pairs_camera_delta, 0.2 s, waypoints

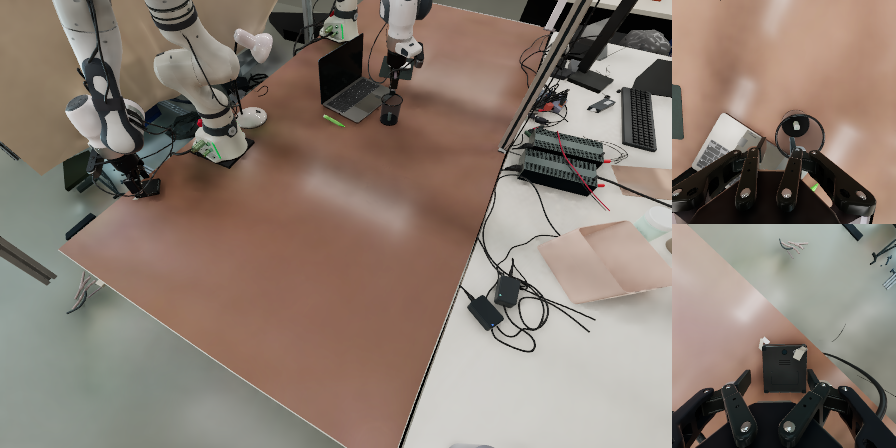R -699 -136 1138, 4 57 82, -26 -79 55, 87. L 236 -560 1288, 3 55 83, -10 83 -54, 40. Camera 878, -2 -56 -83

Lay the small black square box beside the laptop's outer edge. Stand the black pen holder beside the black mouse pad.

R: position x=-6 y=-5 z=+5 rotation rx=+0.4 ry=-0.6 rz=+1.0 | L: position x=-3 y=-9 z=-9 rotation rx=-0.7 ry=-1.6 rz=-0.8 grip=-1
